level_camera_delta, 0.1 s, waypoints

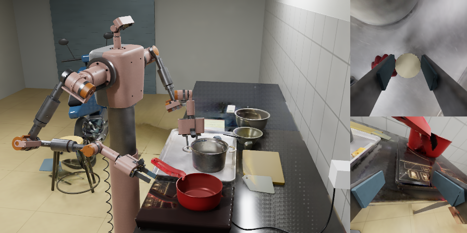R -110 792 1370, 86 36 -35, -25 -29 -92, 78. L 94 823 1768, 4 97 -23, -98 0 -18, 42. Camera 874, 0 34 94, 100 0 0

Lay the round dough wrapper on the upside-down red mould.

R500500500500500500499 L516500510500500500498
